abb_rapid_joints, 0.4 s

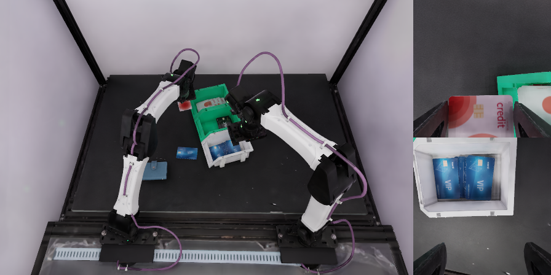R joints 38 101 95 -74 4 21, 293 -92 190, 18 5 -98, 29 -96 1, 63. L joints -19 138 124 -48 -16 -31, 559 151 99, 51 10 -86, 25 -97 3, 53. Camera -170 11 970, 51 3 -86, 2 -100 -2
T_ROB_R: MoveAbsJ [37.9,100.7,94.9,-73.9,4.0,20.6], vmax, fine, tool0;
T_ROB_R: g_MoveTo 63.5;
T_ROB_L: MoveAbsJ [-19.4,138.3,123.9,-48.0,-16.0,-30.6], vmax, fine, tool0;
T_ROB_L: g_MoveTo 52.9;

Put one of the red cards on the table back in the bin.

T_ROB_R: g_MoveTo 64.3;
T_ROB_L: MoveAbsJ [-20.2,142.4,133.2,-54.1,-17.5,-32.8], vmax, fine, tool0;
T_ROB_L: g_MoveTo 50.7;
